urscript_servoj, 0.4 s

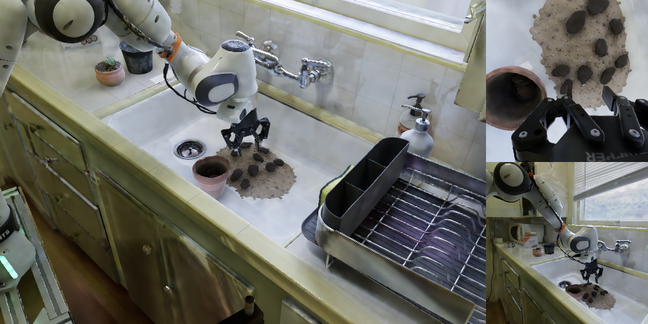R joints 7 37 -7 -105 8 150 102, 680 9 118, 13 1 -99, 95 -28 12, 48. Camera 91 -843 918, 43 64 -63, 83 -56 0
servoj([0.1228, 0.6459, -0.1168, -1.8244, 0.1475, 2.6164, 1.7716])
rq_move(109)

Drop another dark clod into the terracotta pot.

servoj([0.0986, 0.6488, -0.0972, -1.8265, 0.1627, 2.6445, 1.7676])
rq_move(111)
